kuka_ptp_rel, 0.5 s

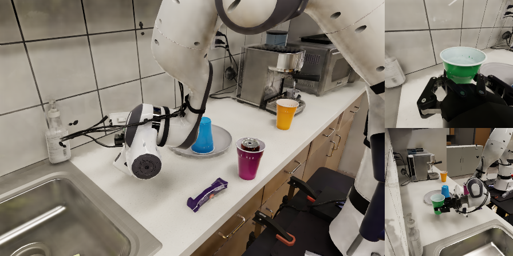R joints 36 46 -16 -109 -116 126 -20, 709 99 221, 85 -47 -23, -49 -87 -2, 72. Camera 5 545 654, 61 -65 -46, -73 -69 0

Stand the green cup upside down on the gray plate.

PTP_REL {A1 0.03, A2 -2.12, A3 -0.15, A4 -0.80, A5 0.70, A6 0.49, A7 -1.87}
GRIP(72.7)
